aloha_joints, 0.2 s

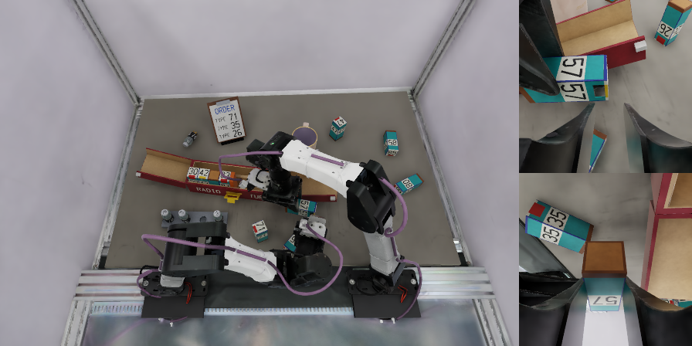R joints 51 116 101 -83 -2 -23, 210 -59 115, -15 -8 -99, 95 -28 -12, 35. L joints -90 110 54 29 -72 -28, 153 -109 107, 94 -29 -15, -29 -96 5, 31. Camera -157 10 965, 49 4 -87, 0 -100 -5
[-1.572, 1.928, 0.946, 0.513, -1.248, -0.496, 0.34, 0.897, 2.033, 1.770, -1.453, -0.033, -0.406, 0.38]

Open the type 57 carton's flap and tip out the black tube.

[-1.567, 1.924, 0.977, 0.516, -1.243, -0.495, 0.33, 0.897, 2.032, 1.770, -1.453, -0.033, -0.406, 0.26]
